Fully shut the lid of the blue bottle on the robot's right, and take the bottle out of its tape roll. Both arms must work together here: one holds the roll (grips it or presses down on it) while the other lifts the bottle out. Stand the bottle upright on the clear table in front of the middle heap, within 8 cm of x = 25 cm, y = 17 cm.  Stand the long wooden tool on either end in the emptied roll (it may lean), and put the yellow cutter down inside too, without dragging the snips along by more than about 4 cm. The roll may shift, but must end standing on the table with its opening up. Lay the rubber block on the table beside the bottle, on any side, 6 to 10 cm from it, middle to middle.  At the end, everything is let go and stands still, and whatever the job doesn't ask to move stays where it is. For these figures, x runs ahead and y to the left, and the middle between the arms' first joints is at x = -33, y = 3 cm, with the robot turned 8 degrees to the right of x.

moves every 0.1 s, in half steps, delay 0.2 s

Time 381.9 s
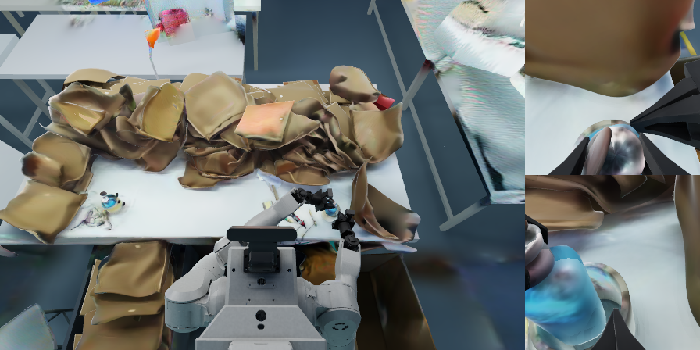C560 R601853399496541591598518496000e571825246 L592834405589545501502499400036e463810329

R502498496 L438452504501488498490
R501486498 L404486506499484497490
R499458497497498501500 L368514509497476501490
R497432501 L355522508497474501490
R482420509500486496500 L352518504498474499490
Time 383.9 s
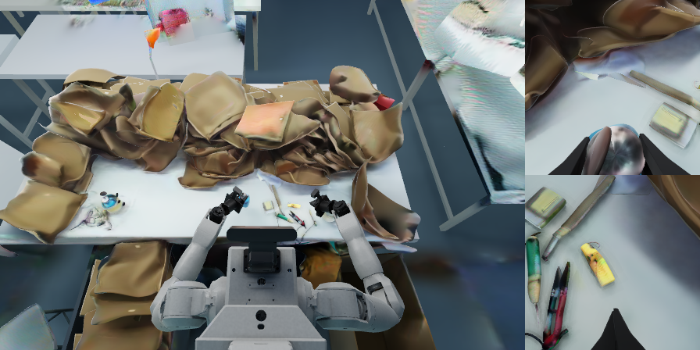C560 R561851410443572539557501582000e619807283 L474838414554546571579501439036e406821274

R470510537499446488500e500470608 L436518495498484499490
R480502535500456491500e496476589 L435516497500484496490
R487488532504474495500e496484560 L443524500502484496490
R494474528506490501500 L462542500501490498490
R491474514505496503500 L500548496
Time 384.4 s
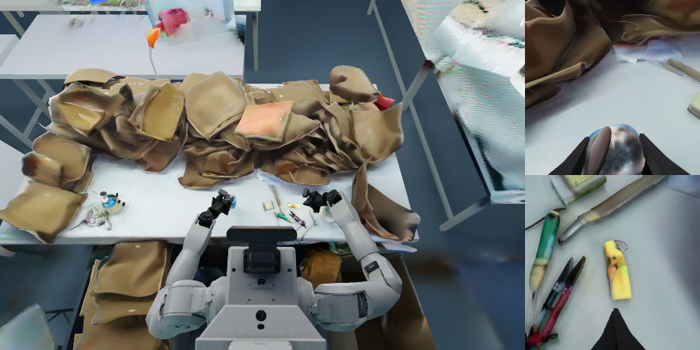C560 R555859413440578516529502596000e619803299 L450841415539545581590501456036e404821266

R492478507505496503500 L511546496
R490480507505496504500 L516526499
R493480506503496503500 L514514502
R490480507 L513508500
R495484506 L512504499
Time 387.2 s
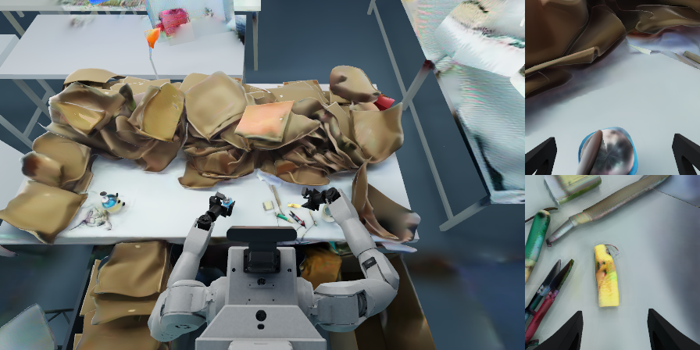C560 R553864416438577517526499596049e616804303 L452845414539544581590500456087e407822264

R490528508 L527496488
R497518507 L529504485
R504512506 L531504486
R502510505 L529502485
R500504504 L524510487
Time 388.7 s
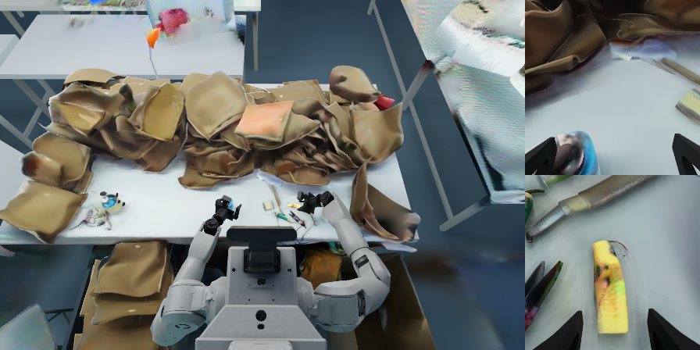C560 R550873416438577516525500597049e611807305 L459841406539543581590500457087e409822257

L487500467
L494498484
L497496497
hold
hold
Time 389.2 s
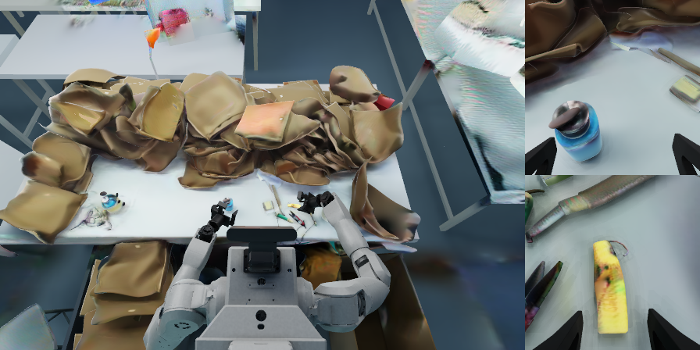C560 R550873416438577516525500597049e611807305 L456841399538545581590500457087e406819250

hold
R498500499500500500461 L511498501498498499500
R499500497500500500461 L522498499497494501500
R499500497500500500474 L551496499496486500500
R499502497498500499488 L585496498492480498500
R501500498500500500489 L618498497488472497500
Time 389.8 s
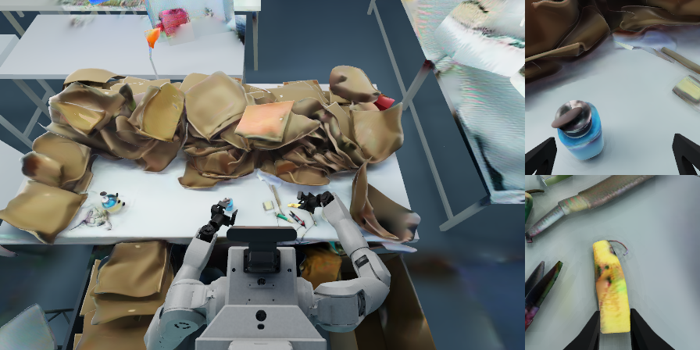C560 R550873416438577516525500597023e611807305 L457841399533547582592501462087e412821250

R500500500500500500489 L627498502486466498500
R501490498 L629514516485456500500e707528519
R503478499 L621522523485456500500e707518524
R501482498e508496497 L595520520487468499500e649512525
R505494498e505498498 L574514512490478498500e590506524
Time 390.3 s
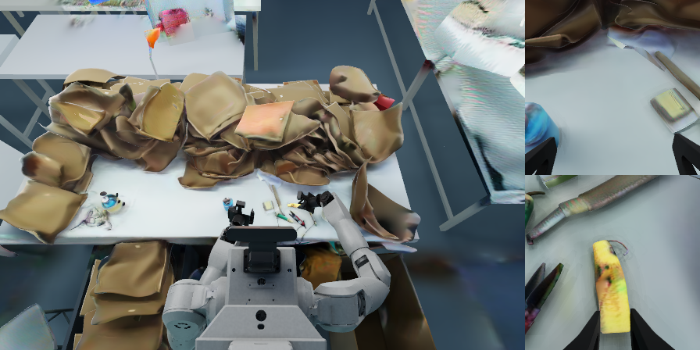C560 R549871416438577516525499597023e611807305 L477842400515553583598499483087e435827251

R503500497e503500497 L547500508495490497500e531504523
R503502497 L537502511496492500500
R503502497e501500498 L504506511498492504500e505502518
R503502497e501500498 L509504504e486502516
Re501500498 L512500499e469502514
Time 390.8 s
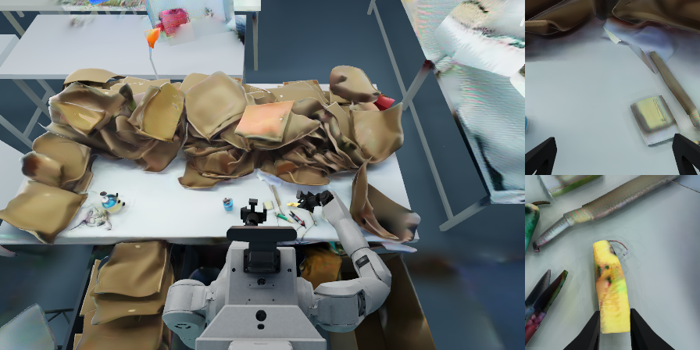C560 R549870416438577517524499597023e612806305 L487845402503558582600499497087e448828255

Re501500498 L492500503e462502515
R505470498499500497490 L510514516497488503500
R505470498e514490498 L515512516497488503500e522502524
R504478502e510494498 L528506506e503502521
R500494504 L537506506497496497500
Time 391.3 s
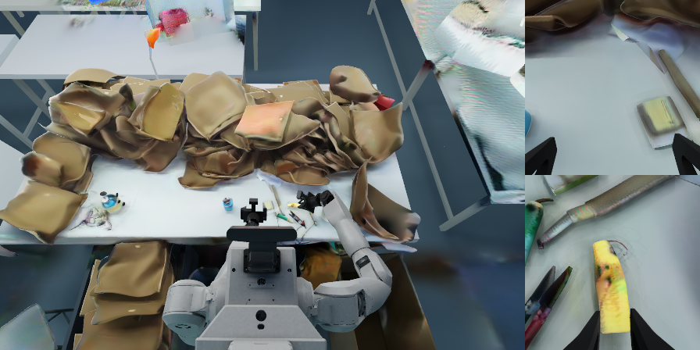C560 R550867415439578515525500597023e613806304 L489848403499560580600500502087e447829259

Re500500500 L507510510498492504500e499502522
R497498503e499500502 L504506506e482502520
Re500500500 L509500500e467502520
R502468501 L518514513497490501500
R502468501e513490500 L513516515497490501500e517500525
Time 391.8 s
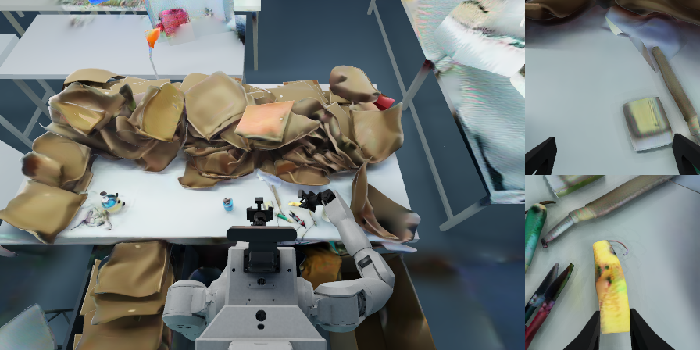C560 R551866415439578516525500597023e614805304 L496848403499561579600498503087e450829264

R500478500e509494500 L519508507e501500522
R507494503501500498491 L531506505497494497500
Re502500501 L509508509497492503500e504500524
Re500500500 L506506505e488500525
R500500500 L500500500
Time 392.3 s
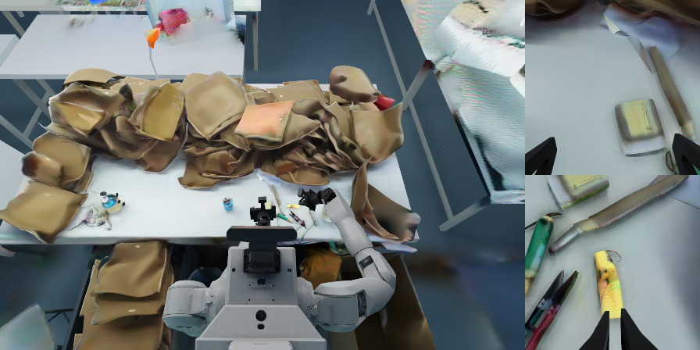C560 R550862415439577516525499597009e615804304 L497852406491563577599500512087e450829268

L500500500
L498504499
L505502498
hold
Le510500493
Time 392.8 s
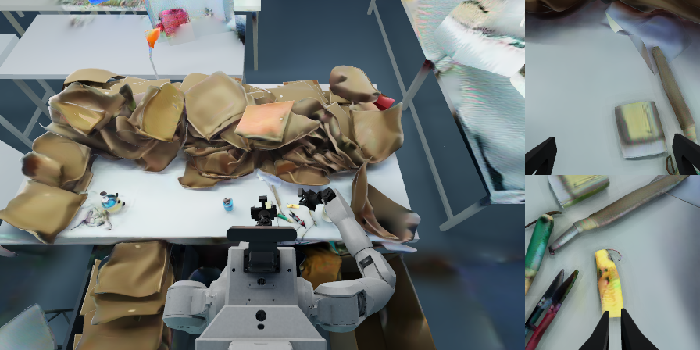C560 R550862415439578516525500597009e615804304 L498851406493563578599499510087e449829270

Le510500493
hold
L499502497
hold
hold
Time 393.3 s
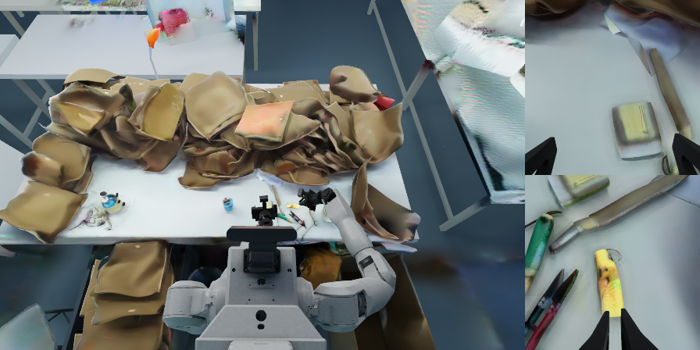C560 R550862415439578516525500597009e615804304 L499851406492562578599499511087e450829270

hold
hold
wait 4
R497508501502498505540 L507506503498496499500
R497506501502498505540e496504500 L507506503e506500511
R496512500501496507527 L516508508496492498500
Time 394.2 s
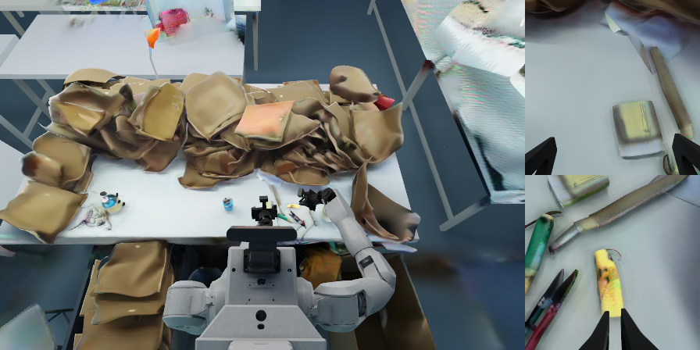C560 R550863415439577516524499597023e615804304 L499851406492563577599499511087e451829270

R492508498499496506507e493504501 L512502508e504500520
R492504498e496504500 L510498507e485500522
R490516502501498507500 L526508514498490499500
R493516501502498505500e490506502 L515508516499488502500e520498527
R494512499e494506499 L514504509500494500500e502498525
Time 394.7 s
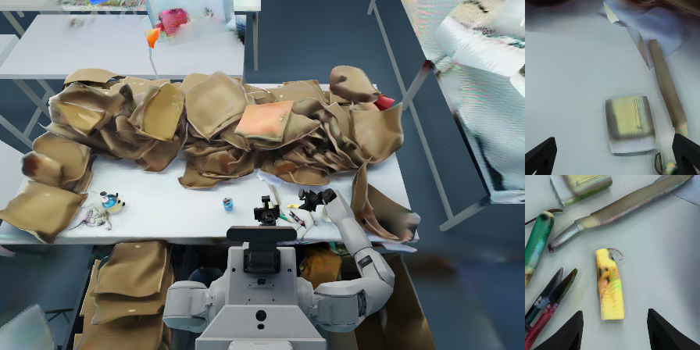C560 R550865416435575515522499598049e614805304 L502854407488565575599499517087e453829273

R496500498e498502499 L512492503e476500522
R489516499502496505500 L506502511499492502500
R489516499502496505500 L499504513499492502500
R494512499 L510502507
R496502498 L521498497
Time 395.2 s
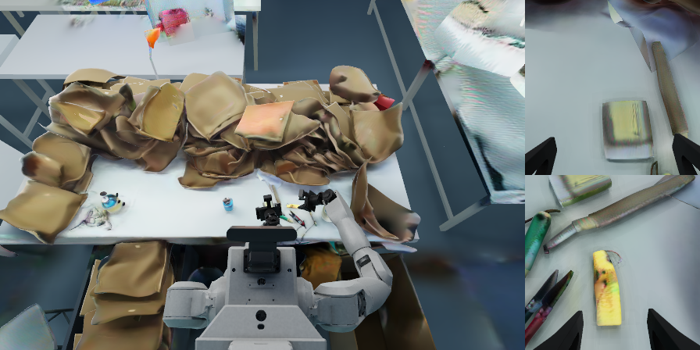C560 R549868417433572515520499598049e612806305 L501856410481566573597502524087e454829277

L504498500
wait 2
R491508496
R483516494499496502500
R483522494
R485524495
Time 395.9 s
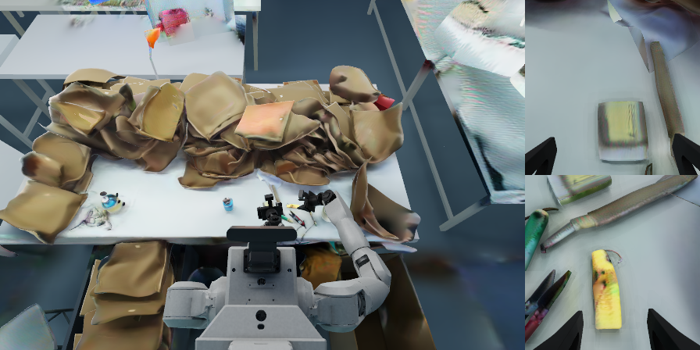C560 R548868416432572514520499598049e611806305 L505856409483566573597500522087e457829277

R494518499
R500514500
R502508501
R501504503
hold
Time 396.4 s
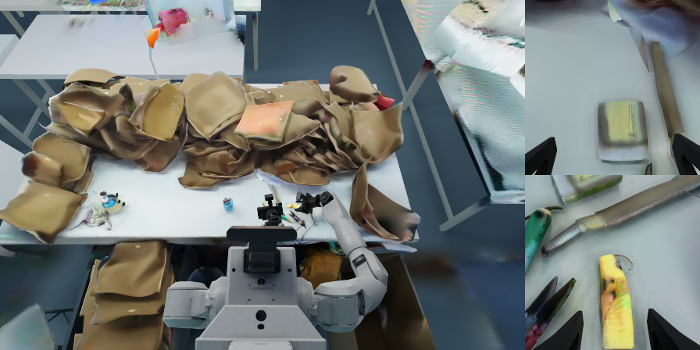C560 R546872415431572513518500598049e609808306 L505856409483566573597500522087e457829277

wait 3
R500504500
R498510499
R498508499
R498504499
hold
hold
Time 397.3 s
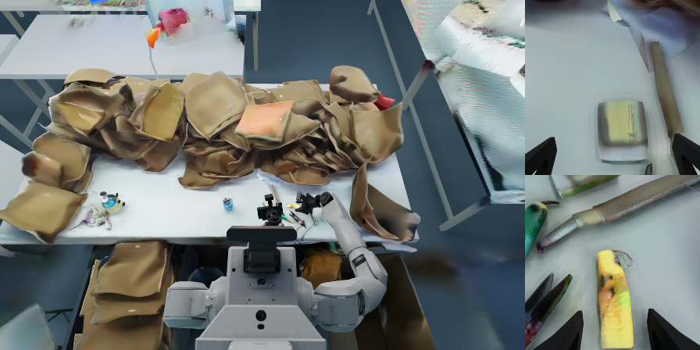C560 R546874415431572513518500598049e609808306 L505856409483566573597500522087e457829277

hold
R500500500500500500461
R500500500500500500461
R500500500500500500475
R500500500500500500488
R500500500500500500488
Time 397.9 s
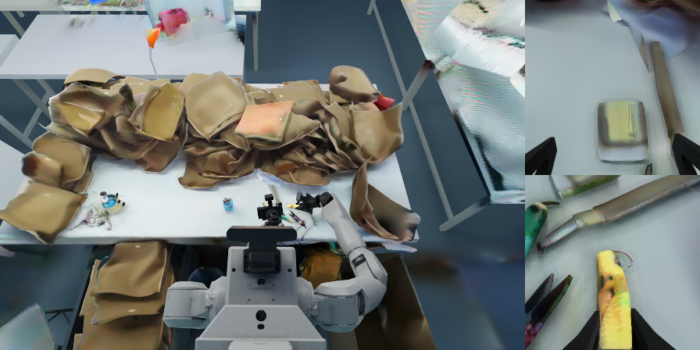C560 R546874415431572513518500598024e609808306 L505856409483566573597500522087e457829277

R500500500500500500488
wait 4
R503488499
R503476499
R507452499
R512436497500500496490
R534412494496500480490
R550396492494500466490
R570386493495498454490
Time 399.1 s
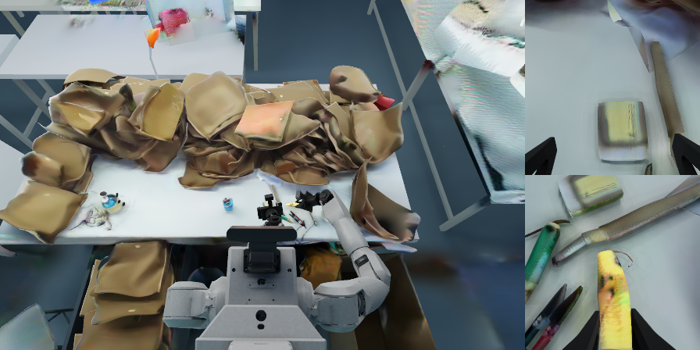C560 R546863413435575511518501598021e614803306 L505856409483566573597500522087e457829277

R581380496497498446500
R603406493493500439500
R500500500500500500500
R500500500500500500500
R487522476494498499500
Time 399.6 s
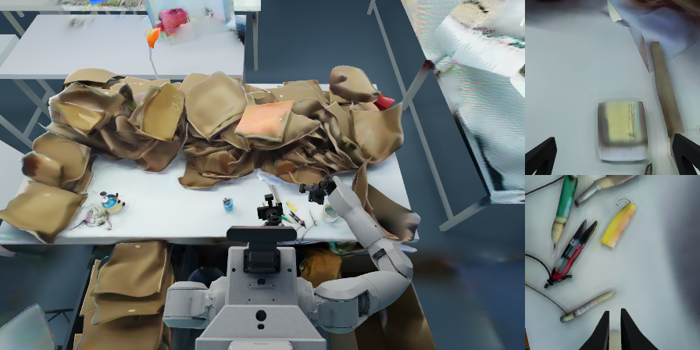C560 R563840413466594508518498598009e627790311 L505856409483566573597500522087e457829277

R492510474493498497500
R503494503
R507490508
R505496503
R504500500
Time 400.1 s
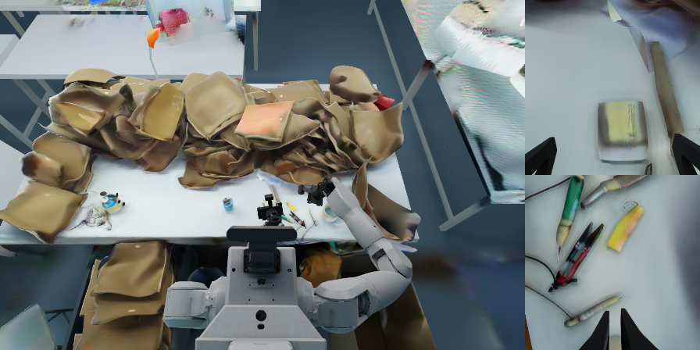C560 R560844410466594504516502599009e627790311 L505856409483566573597500522087e457829277

R504500500
hold
hold
hold
hold
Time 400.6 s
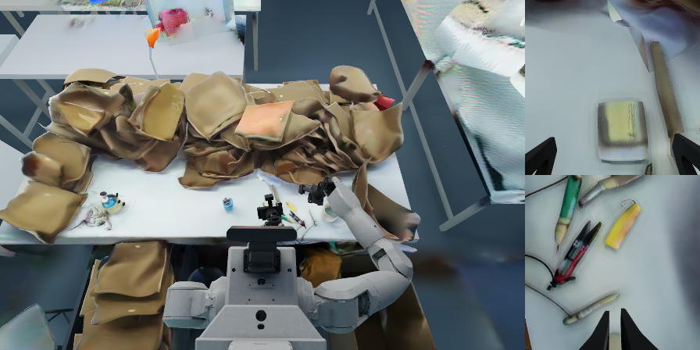C560 R560844410466594504517501599009e627790310 L505856409483566573597500522087e457829277

R492506503501504503529
R487512505504510506529
R468530507507526514517
R446548502508536521500
R427570495509544528500
R414578491511548534500
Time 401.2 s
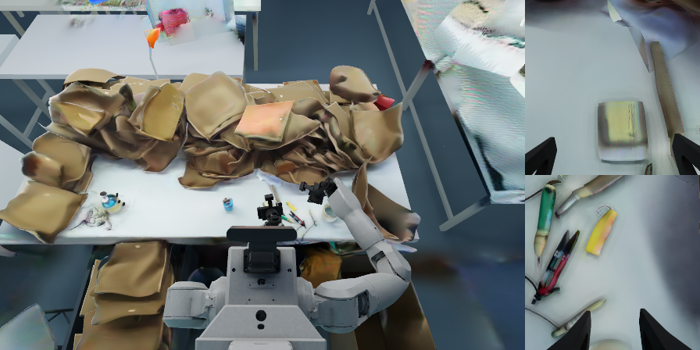C560 R559845416462590520535494593037e623796306 L505856409483566573597500522087e457829277

R415580494511548534500e382610412
R416580496511548534500e367606412
R434576500508538526500e386580436
R446578502504526520500e407558457
R461568498499512511500e439534478
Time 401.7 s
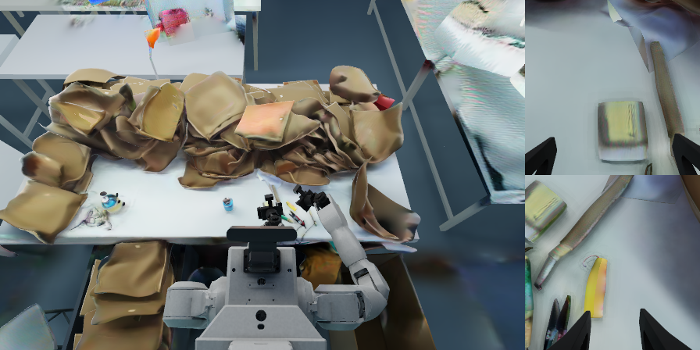C560 R545858418455579542563496577037e606813293 L505856409483566573597500522087e457829277

R477550494497502505500
R494520499
R503500508
R500496504
R497496503
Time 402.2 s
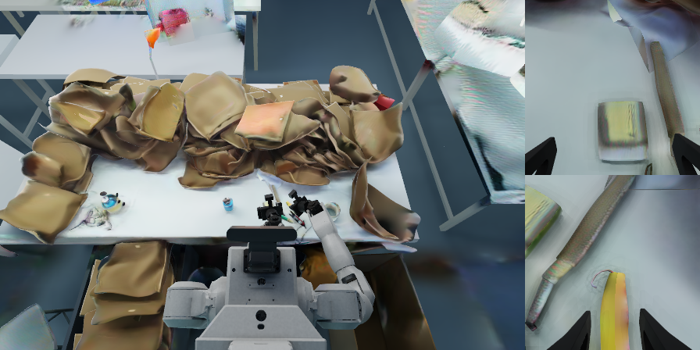C560 R540869417452577543568500574037e596819289 L505856409483566573597500522087e457829277

R497498501
hold
R496510500
R494522499
R496526498
R496522498
R496514498
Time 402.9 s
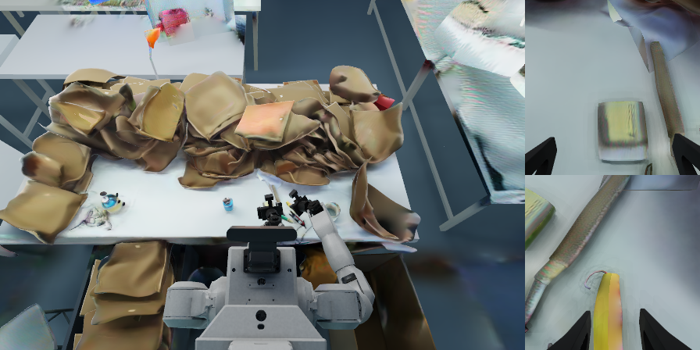C560 R541871418453576544568499573037e595819289 L505856409483566573597500522087e457829277

R498510499
R498506499
R496504498
R496502498
R496502498
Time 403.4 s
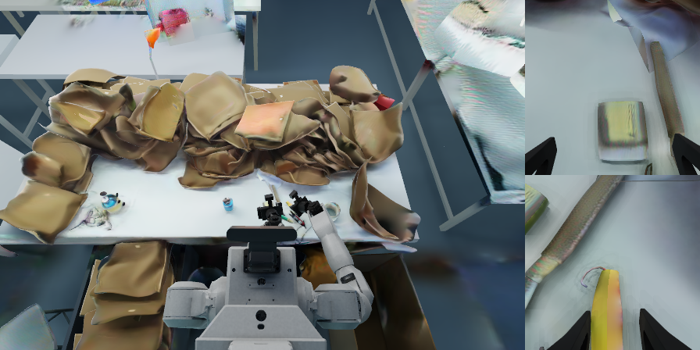C560 R541873418453576544568499573037e595820289 L505856409483566573597500522087e457829277

hold
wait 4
R499506497
R496510494
R496508494
R497504497
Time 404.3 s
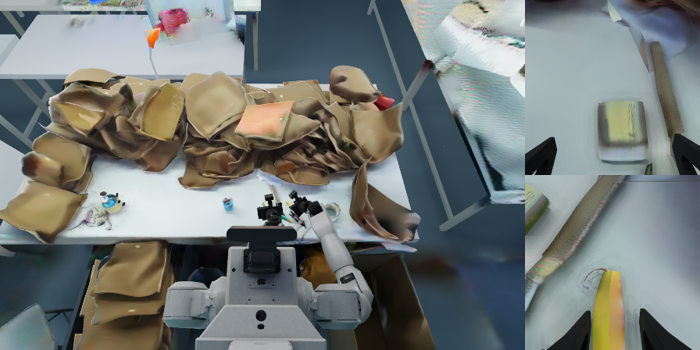C560 R540874418453576545568499573037e594820289 L505856409483566573597500522087e457829277

R499502497
R499504497
R499504497
hold
R499502497
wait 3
R499504497498500499495
R497506497498500499495
R497504497500500500495
R501504498500500500495
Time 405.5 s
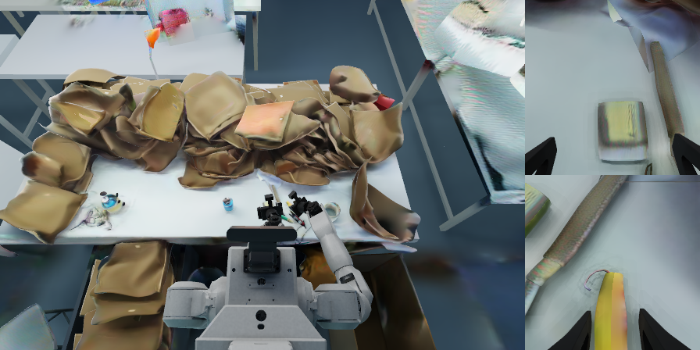C560 R540874418452576545568499574034e594820289 L505856409483566573597500522087e457829277

R501506498500500500495
R503504499498502499495
R503504499498502499495
R503504499498500499495
R504504500500500500495
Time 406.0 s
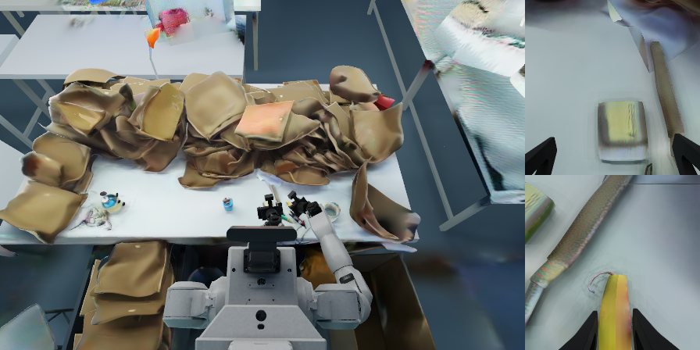C560 R539874417452576545568499574025e594820289 L505856409483566573597500522087e457829277

R504504500500500500495
R504504500499500497495
R505504498499500497508
R504504500
hold
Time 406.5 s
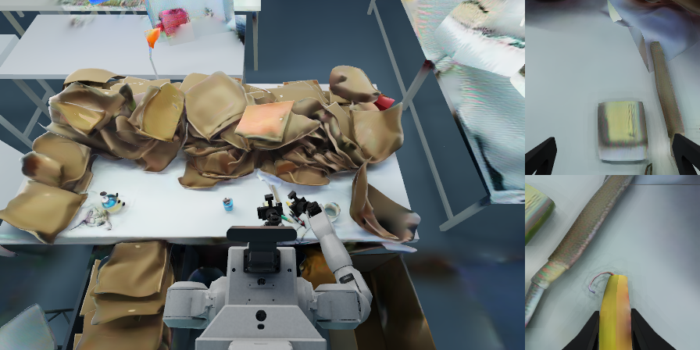C560 R539874417452575545568499574024e594820289 L505856409483566573597500522087e457829277

R501498498
R501492498
R500484500
R500476500
R499478502
R499484502
